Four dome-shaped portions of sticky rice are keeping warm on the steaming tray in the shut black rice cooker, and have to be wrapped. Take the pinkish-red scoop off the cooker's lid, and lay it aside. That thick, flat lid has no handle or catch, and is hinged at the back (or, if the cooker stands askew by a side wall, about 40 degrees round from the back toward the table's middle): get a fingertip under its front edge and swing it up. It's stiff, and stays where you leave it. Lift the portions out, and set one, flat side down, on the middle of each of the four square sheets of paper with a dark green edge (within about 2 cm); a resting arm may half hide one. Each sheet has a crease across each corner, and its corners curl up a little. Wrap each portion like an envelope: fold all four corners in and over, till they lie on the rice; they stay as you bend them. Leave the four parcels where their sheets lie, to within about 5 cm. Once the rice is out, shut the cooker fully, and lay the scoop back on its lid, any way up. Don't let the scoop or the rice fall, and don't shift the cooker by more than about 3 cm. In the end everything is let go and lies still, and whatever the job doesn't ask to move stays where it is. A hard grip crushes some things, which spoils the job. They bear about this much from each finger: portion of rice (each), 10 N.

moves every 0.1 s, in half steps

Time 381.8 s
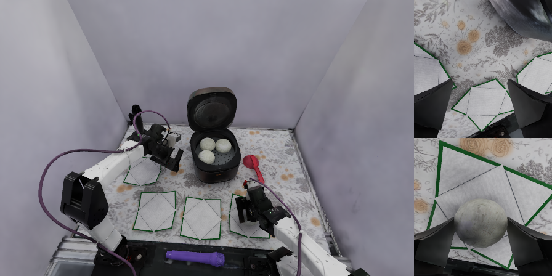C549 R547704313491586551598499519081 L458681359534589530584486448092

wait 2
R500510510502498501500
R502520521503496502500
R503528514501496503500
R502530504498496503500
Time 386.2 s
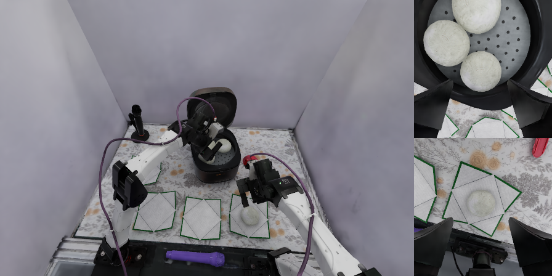C549 R548677319489590541596499529092 L502668372545582536561502420092

L501508498
L501510498
L499512497
L499512497
L499512497
L498512499
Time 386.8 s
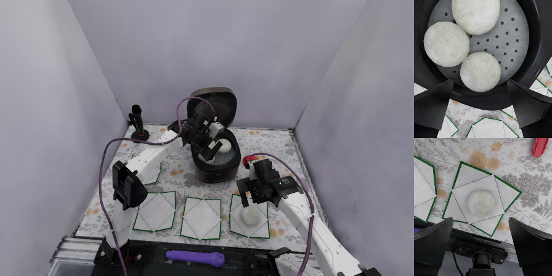C549 R548677319489590541596499529092 L502668372545582536560501420092

L498510499
L498506499
hold
hold
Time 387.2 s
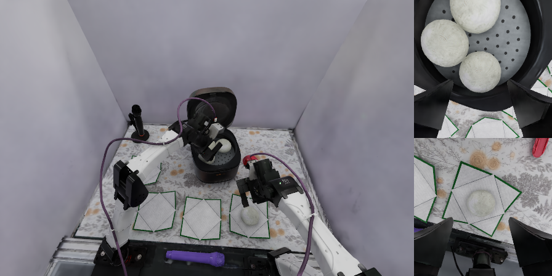C549 R548677319489590541596499529092 L502669372545582535560501420092

hold
L505506513505500496500
L511512527510500492500
L510528524510498492500
L505540518506498495500
L500538507504498498500
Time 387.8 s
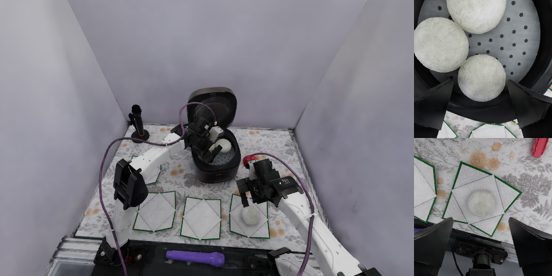C549 R548677319489590542596499529092 L502677373544583534560501420092

L499522502504500498500
L499502504505500496495
L499490504506500495495
L499484504506500495495
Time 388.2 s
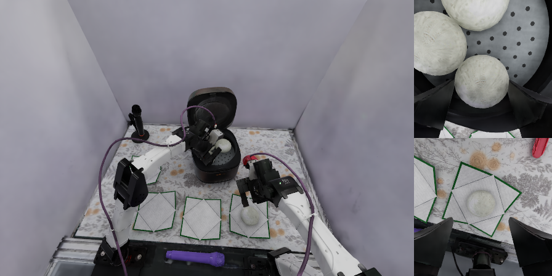C549 R548677319489590542596499529092 L502681373544583533560500420088

L501484503506498495495
L499482504508498496495
L498482503508498496495
L496482502507498497495
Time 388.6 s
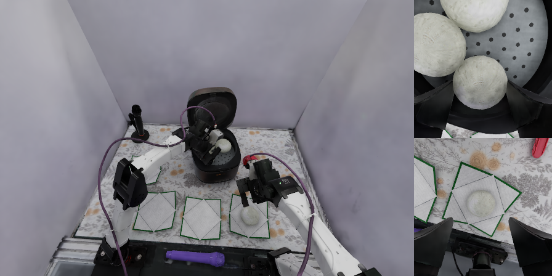C549 R548677319489590542596499529092 L502681373545583534560500420082

L496482502506498499495
L496482502
L496484502504498498508
L496484502
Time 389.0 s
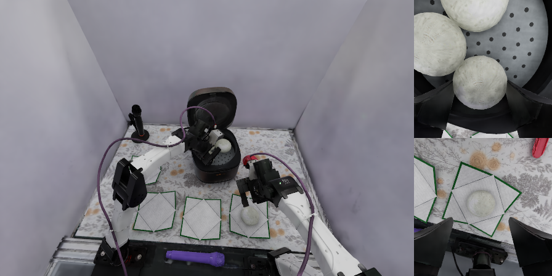C549 R548677319489590542596499529092 L502681373545583534560501420081

L498484503
L501484506
L504486505
L504488505
L489482485490500508500
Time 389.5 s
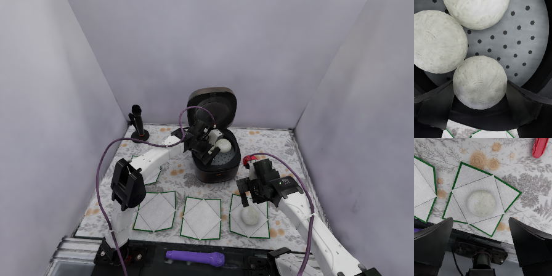C549 R548677319489590542596499529092 L501680373544583535560501420081

L475476466477500518500
L481430475485502511500
L488416482489504505500
L468432466498510499500
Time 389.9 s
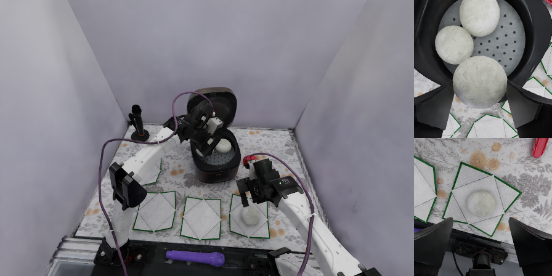C549 R548677319489590542596499529092 L501659373548578540561503421082

L445448450506518492500
L410498408499522497500
L399494393503526495500
L404498392508528491500
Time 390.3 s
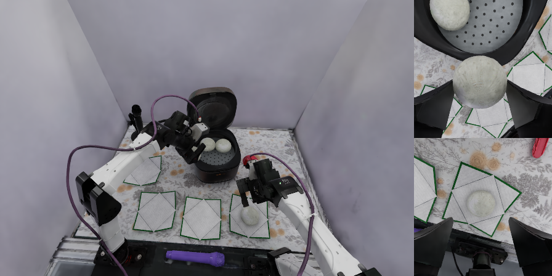C549 R548677319489590542596499529092 L483657358548580536557503418082

L412522395507532493500
L414560399502532497500
L415582402499532502500
L418596404497532501500
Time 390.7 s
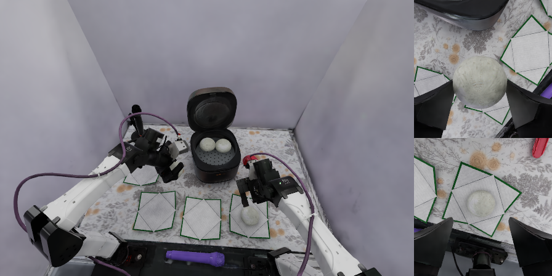C549 R548677319489590542596499529092 L467661343551579534550504413082

L421600404497534501500
L422604405498534499500
L424608406496534499500
L440612429499528497500
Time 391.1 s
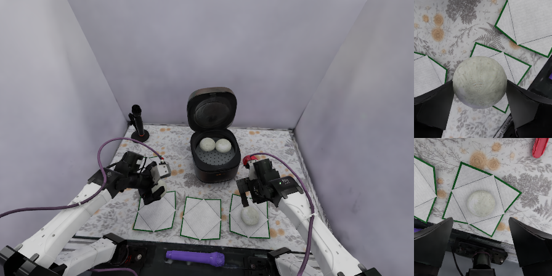C549 R548677319489590542596499529092 L448677326552580530541507409082

L457612450502524497500
L483620471497518498500
L502624487491514496500
L513608492488512496500
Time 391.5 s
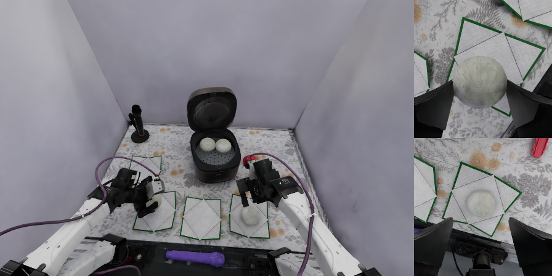C549 R548677319489590542596499529092 L442694320552581527537507408082

L514592490486510495500
L510564485488508496500
L509548480490508498500
L509536477487508498500
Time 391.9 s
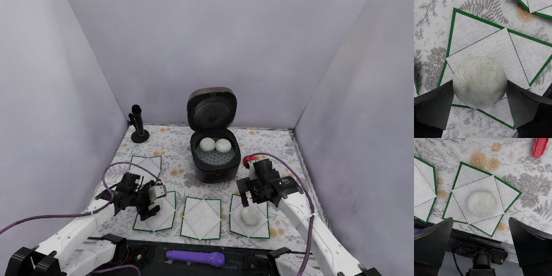C549 R548677319489590542596499529092 L442702320551582526537507407082

L509530477487508498500
L509524480487508498500
L510524478487508498500
L509524477487508498500
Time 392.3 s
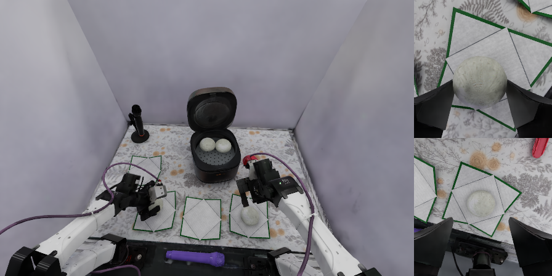C549 R548677319489590542596499529092 L442703320552581527536508407082

L509524477484508499500
L508522479487506498500
L507516483490504498500
L506506487494504498500
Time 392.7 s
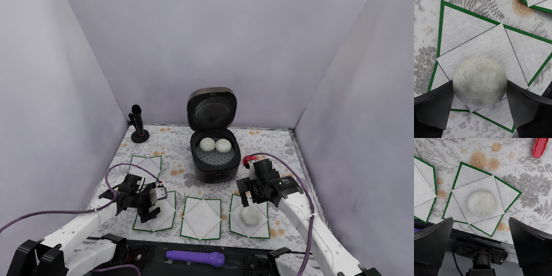C549 R548677319489590542596499529092 L442706318552583522535503406082

L506500495
L504498498
hold
hold
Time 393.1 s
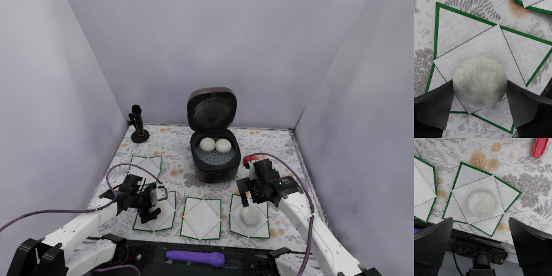C549 R548677319489590542596499529092 L443706317553583520534501406082

hold
hold
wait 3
L501496503
L501496503
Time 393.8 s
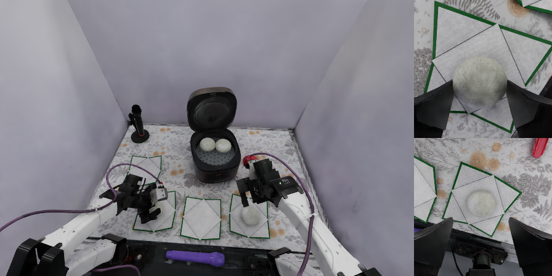C549 R548677319489590542596499529092 L443706317552583520534501406082

L501496503
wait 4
L505510503501498498500
L510520507503496499500
L509528501500496500500
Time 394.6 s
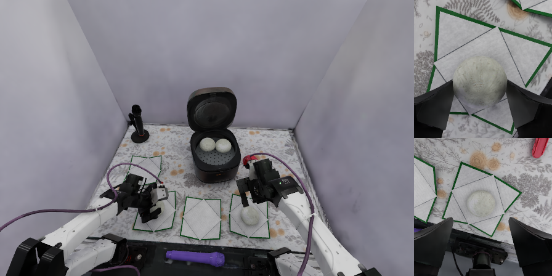C549 R548677319489590542596499529092 L444706318553582520532502405082

L500536493496496502500
L492534490495494504514
L491526492498494503506
L492518497498494503500
